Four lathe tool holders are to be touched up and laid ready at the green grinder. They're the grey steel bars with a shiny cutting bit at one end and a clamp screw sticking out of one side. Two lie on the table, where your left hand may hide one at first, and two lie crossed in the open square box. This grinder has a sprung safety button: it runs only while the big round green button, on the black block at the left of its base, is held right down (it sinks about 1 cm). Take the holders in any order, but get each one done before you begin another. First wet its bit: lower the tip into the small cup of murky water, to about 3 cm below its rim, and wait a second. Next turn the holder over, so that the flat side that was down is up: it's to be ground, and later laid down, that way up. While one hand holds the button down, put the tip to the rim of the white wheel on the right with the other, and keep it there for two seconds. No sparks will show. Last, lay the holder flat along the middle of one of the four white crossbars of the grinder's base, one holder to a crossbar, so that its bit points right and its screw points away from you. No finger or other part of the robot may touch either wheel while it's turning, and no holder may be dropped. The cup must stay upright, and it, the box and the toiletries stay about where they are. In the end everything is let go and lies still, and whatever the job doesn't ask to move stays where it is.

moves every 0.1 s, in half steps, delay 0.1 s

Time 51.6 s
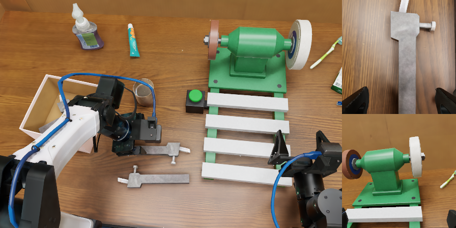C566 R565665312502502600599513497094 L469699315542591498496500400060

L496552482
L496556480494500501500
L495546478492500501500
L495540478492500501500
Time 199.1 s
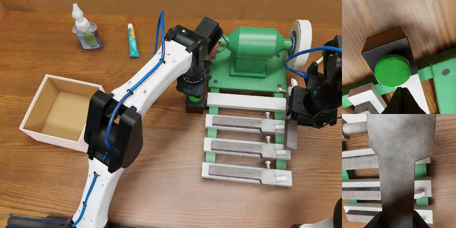C566 R565673321482598507595519477024 L510689354513598512540484590000

R538508511500492468490 L485540492496498513500
R531506508499494474490 L485540490494498513500
R522506513499494480490 L485534492496498513500
R514504518498496484490 L485532494496498513500
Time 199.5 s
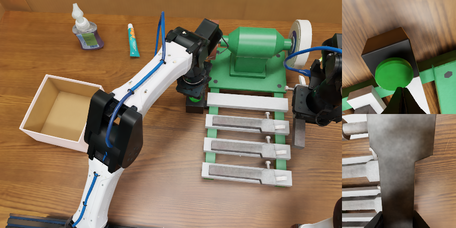C566 R570674323494599509597508478024 L510690354513598512540484590000

R510502519498496486490 L485532492496498513500
R509498523500496486490 L485532492496498513500
R511494523500496488490 L485532492496498513500
R511494525500498488490 L489528493495498511500
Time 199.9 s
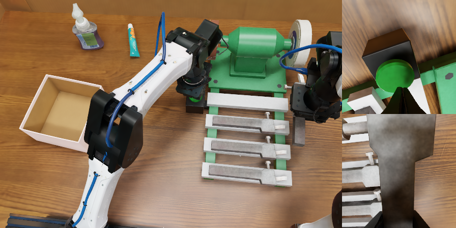C566 R570675326497600508598504480024 L509691354511599512540485590000

R510496519501498490490 L491522495495498509500
R507496511499500492490 L493514495
R507496507499500492490 L498502498
R507496507501500494490
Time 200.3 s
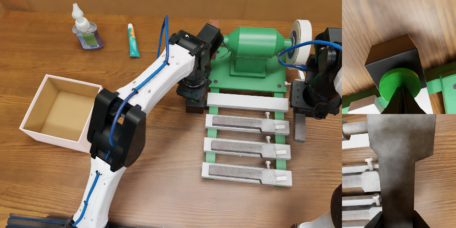C566 R571675327499600508598502481024 L509694353508599511540487591000

R507496505499500494490
R507496505499500494490
R505496505
hold
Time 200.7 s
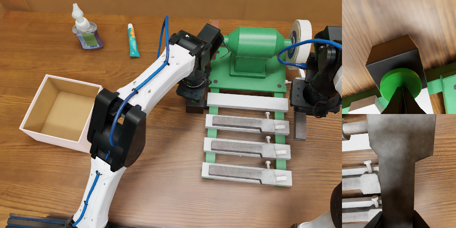C566 R571675328501600509598501481024 L509694353507599510540488591000

hold
hold
hold
hold
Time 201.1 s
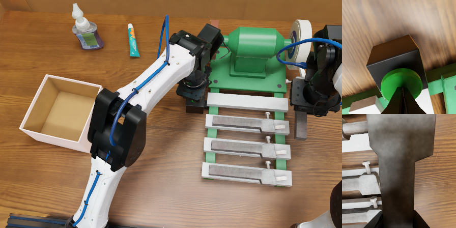C566 R572675328502600509598500481024 L509694353507599510540488591000

hold
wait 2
L495524493494500503500
L488548485489500505500
L485564480485500510500
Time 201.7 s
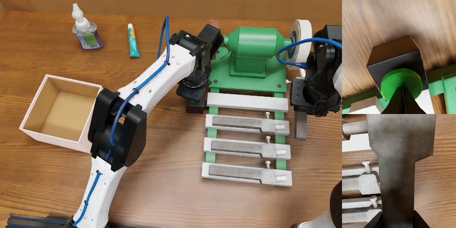C566 R572675328502600508598499481024 L509695353506599509540489591000

L480574472481500510500
R501500506 L478582467479500513500
R502502514 L473594461476500515500
R503502520 L473594461478500515500
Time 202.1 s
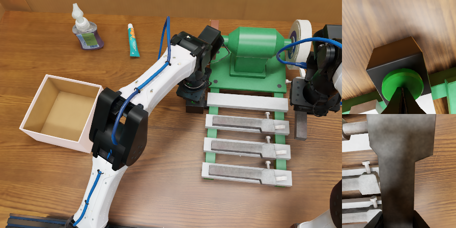C566 R572675329502600508598499481024 L508696353506599509540489591000

R503502520 L473590463478500515500
R503500520 L473590463478500515500
R503500520 L473590463478500515500
R502502518 L473590463478500515500
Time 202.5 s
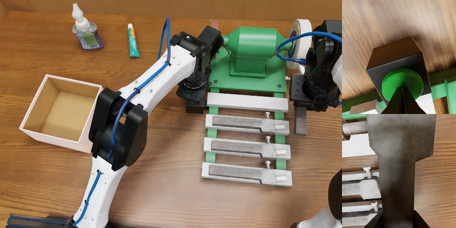C566 R572675331502600507598499481024 L508696353506599509540489591000

R502502514 L475590463478500515500
R502502514 L473590463478500515500
R502504514 L473590463478500515500
R502504514 L473590463478500515500
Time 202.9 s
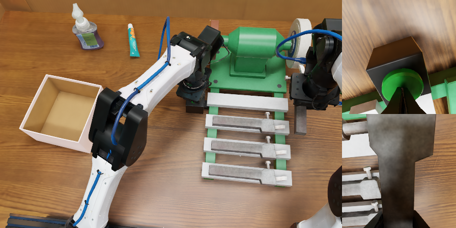C566 R572675331502600506598499481024 L508696353506599509540489591000

R502504512 L473590463478500515500
R502502512 L473590463478500515500
R502502512 L473592463476500515500
R501500510 L473590463476500515500
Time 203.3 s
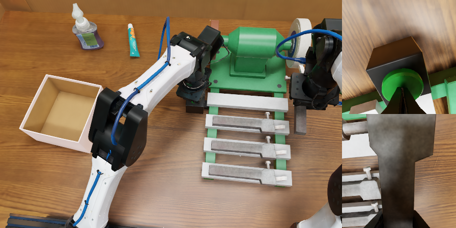C566 R572675332502600506598499481024 L508696353506599509540489591000

R501502510 L475590463478500515500
R501500510 L475592463478500515500
R501500510 L473590463478500515500
R501502510 L473590463478500515500
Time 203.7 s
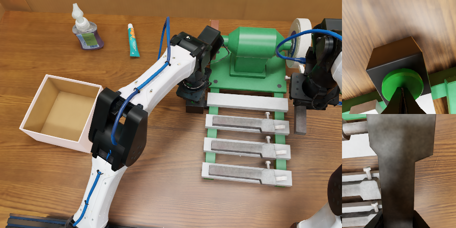C566 R572675332502600506598499481024 L508696353506599509540489591000

R501500510 L473590463478500515500
R501500510 L475590463476500515500
R501502510 L473590463476500515500
R501500510 L473592465478500515500
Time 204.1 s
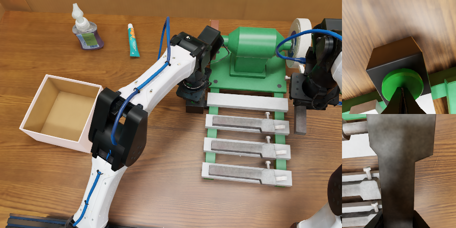C566 R572675332502600506598499481024 L508696353507599509540489591000

R501500510 L475594465478500515500
R501500510 L473592463476500515500
R501500510 L473590463476500515500
R501500510 L475592463476500515500
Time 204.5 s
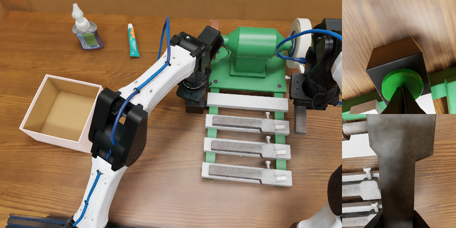C566 R572675332502600506598499481024 L508696353507599509540489591000

R501500510 L475594463476500515500
R498500488504504499490 L475594463478500515500
R498500466504510499490 L475594465478500515500
R489502447504526501490 L481566474483500510500
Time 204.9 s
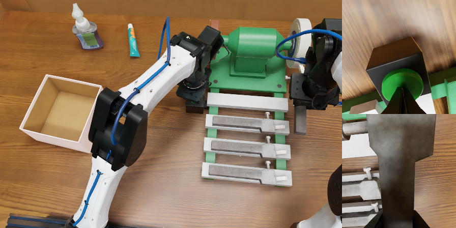C566 R572675332502600507598499480024 L508696353507599509540489591000

R481502432502538502490 L490538487491500505500
R473498447500548502490 L493514491494500503500
R467498464500550502490 L498486498500500498500
R477500475498542502490 L500482502
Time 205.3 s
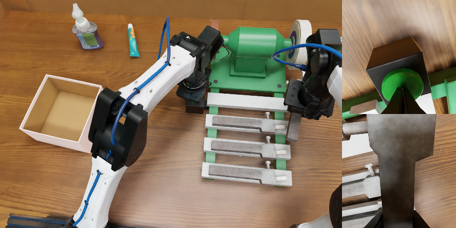C566 R568676328503600509594501465024 L508695353507599509540489591000

R478504485498544502490 L495456493504500498500
R477508493498546500490 L488434483
R481508494496538501490 L486434482
R480510501496538501490 L486410482509500493500
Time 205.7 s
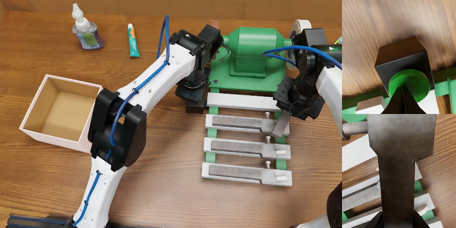C566 R562677329503599510584503446024 L506693350504600506540493591000

R483506508496540499490 L484394482515500490500
R481502512498540498490 L482384482515500488500
R480500515500542498490 L467384482518500486540
R479502513498544498490 L457394481522502485540
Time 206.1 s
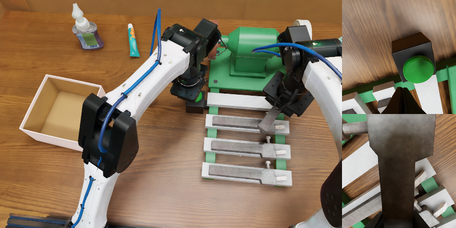C566 R558678333504600509573503432024 L504681347506599509540489591017

R483502512498540498490 L455408481520502485526
R481502512498542498490 L444410489524502483505
R483504510498544498490 L436416490528504480500
R485502508498540498490 L440426487524504483500
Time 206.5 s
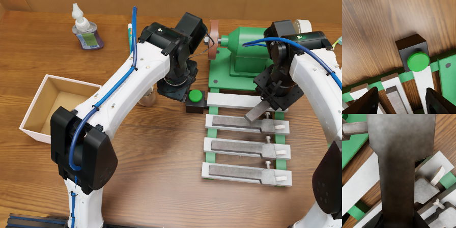C566 R554679338505599509561505421024 L497672345511598517538480590043

R485502506496540497490 L439422483526506481500
R483502510496542497490 L441422483528508478500
R485502508496538497490 L447430480524508481500
R483504510496544497490 L470444486518508486500
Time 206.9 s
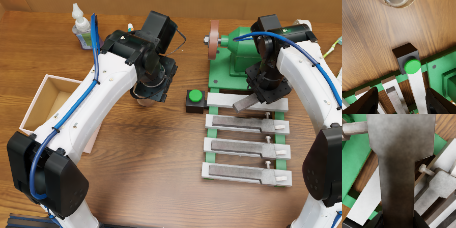C566 R548681344505599509543506410024 L485662343518594530535465587043

R481506512496550497490 L493464489513508490500
R476512519498554496490 L501480490507508493500
R476518517498556496490 L501482490505508493500
R483534508496558497490 L501478492507506493500
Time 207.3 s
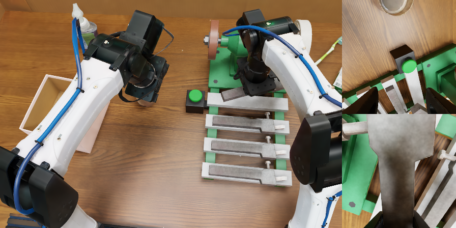C566 R543683349505599509524507403024 L484661343519593532535463586043

R492544503496554497490 L501478492507506491500
R501538496496544497490 L499478494507504493500
R507534493497532494490 L499482496505502495500
R512530484495522495490 L500492498
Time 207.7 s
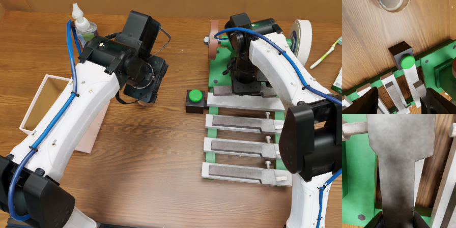C566 R539689352506600506501506400024 L484658342522591534536460584043

R515534478493516493490
R516540468489512491490
R518540465487510492490
R518538467487508492490
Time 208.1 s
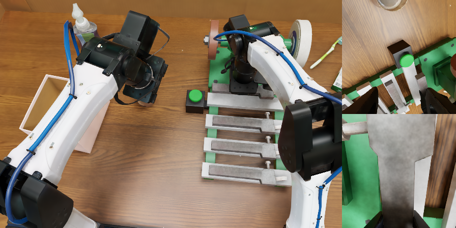C566 R538693354505600508492509401024 L484658342523591535536459584043

R518536467489506491490
R518534467489506491490
R518532465489506491490
R518526467489504491490
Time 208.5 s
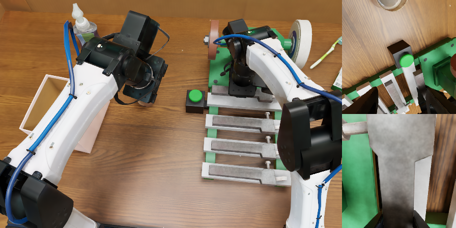C566 R538695354505600508489509401024 L484658342523591535536459584043

R518522467489502491490
R518518467489502491490
R518518467489502491490
R516516470489502491490
R518516469489500491490
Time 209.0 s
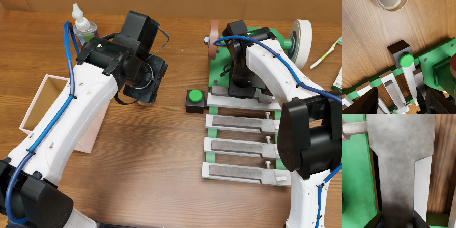C566 R539697354506600507488508401024 L484658342523591535536459584043

R515512474491500493490
R510506483495500495490
R507498491
R503494496
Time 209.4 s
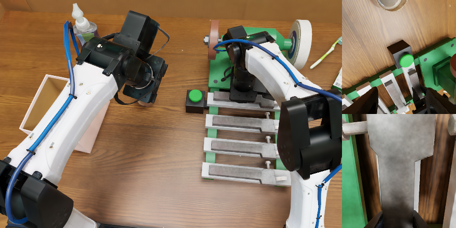C566 R540699351509600504488505401024 L484658342523591535536459584043

R500492498
R500492498
R498492500
R498492500
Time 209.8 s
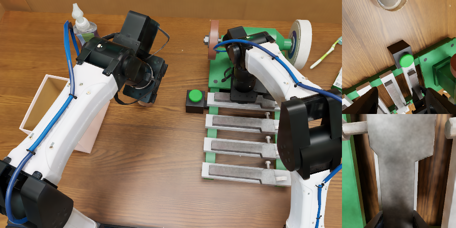C566 R541699350509599503488504401024 L484658342523591535536459584043

R498494500
R498494502
R500494502
R500494502
R500494502
R500500500
R498506500
R500506500
R498508502
R499510504
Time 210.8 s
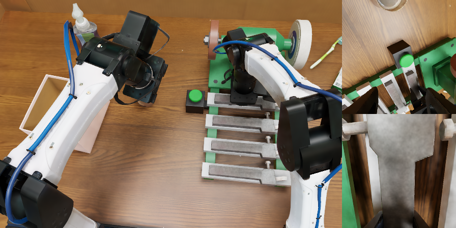C566 R541700349510599502488503401024 L484658342523591535536459584043

R499510504
R499506504
R499504504
R499504504
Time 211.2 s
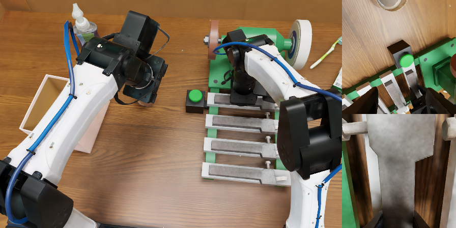C566 R541701349510599502488503401024 L484658342523591535536459584043

R499504504500500502531
R499504504500500502531
R499504504502500502523
R498506502
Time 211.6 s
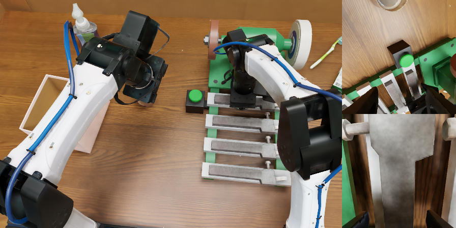C566 R541701350509599504488505401054 L484658342523591535536459584043

R499506496
R501508494
R499508494
R499506496
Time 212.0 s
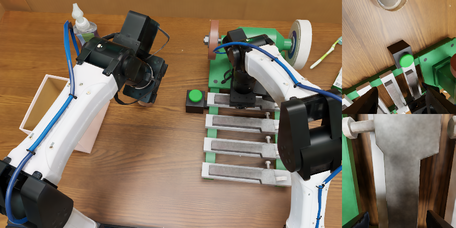C566 R541701350509599504488505401054 L484658342523591535536459584043

R499506496
R500504498
hold
hold
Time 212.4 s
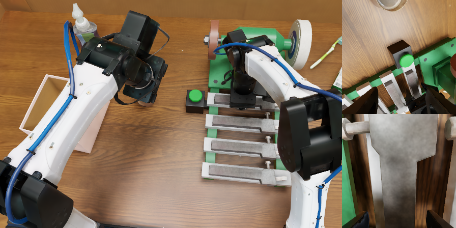C566 R541701350510599504488505401054 L484658342523591535536459584043

hold
R497472504
R497444508502500502500
R503402510504496501500
R509372507504494501500
R537366493506486503500
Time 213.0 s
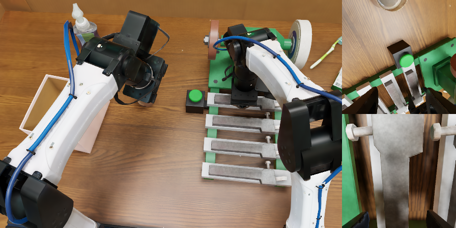C566 R541694348510599500489501401054 L484658342523591535536459584043

R563374488513478504500
R590390477508474503500
R597400472506468501500
R562436482504474499500
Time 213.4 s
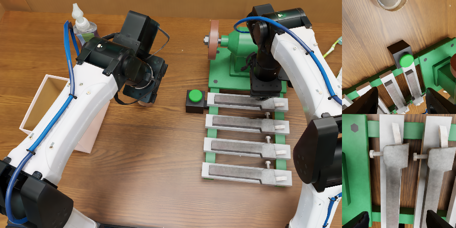C566 R553673343508600502497503400054 L484658342523591535536459584043

R528462498504480501500
R505482505504486501500
R501488506502490502500
R502488504502494500500
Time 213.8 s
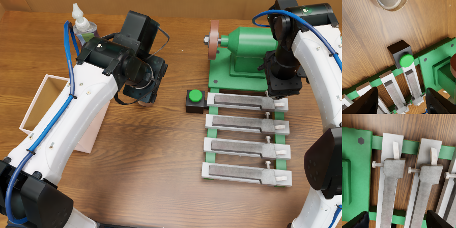C566 R556670342508600504504504400054 L484658342523591535536459584043

R502488504
R502488504
R502492504
R504496501
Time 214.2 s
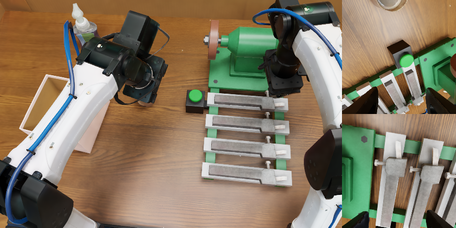C566 R556669343507600505506505400054 L484658342523591535536459584043

hold
hold
hold
hold
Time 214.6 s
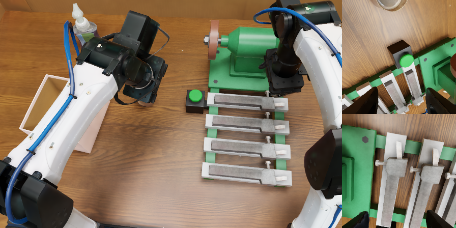C566 R557668343507600506506505400054 L484658342523591535536459584043

hold
hold
hold
hold
